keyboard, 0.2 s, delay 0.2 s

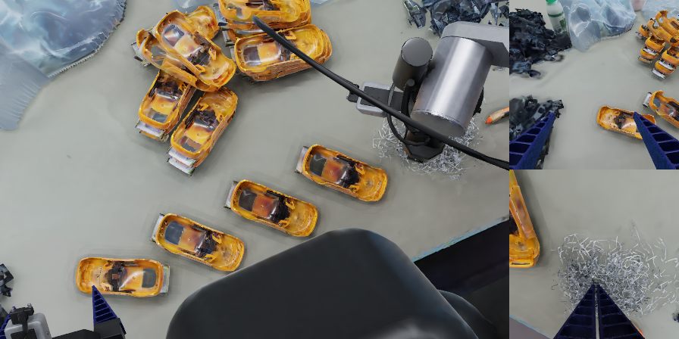R 252 1151 263, 0 100 0, 29 0 96, 5. L -258 1026 10, -22 59 78, 97 2 26, 103. Camera 1180, 0 98 18, 100 0 0

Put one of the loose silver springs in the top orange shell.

R> a15 r21 s8 e6 x5
